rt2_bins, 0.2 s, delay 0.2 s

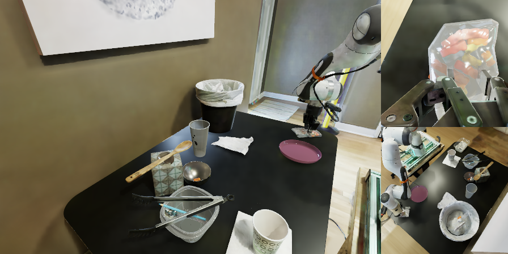R 347 -572 19, 0 0 -100, -58 81 0, 36. Camera 224 581 567, 60 -65 -47, -75 -66 -3

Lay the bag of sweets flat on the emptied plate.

0 128 128 140 128 128 128 255
